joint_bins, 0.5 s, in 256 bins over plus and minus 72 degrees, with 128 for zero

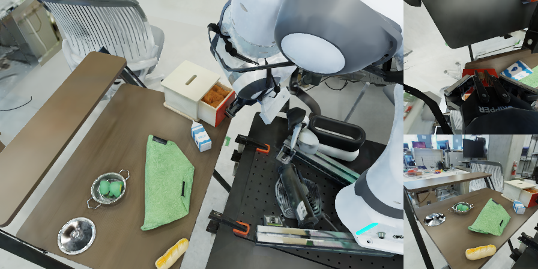R joints 27 38 -44 -139 123 154 -112, 425 -215 51, 39 -9 -92, 22 97 0, 24. Camera 268 421 794, 23 -55 -80, -93 -38 0

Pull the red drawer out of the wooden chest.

130 126 126 122 131 126 123 1
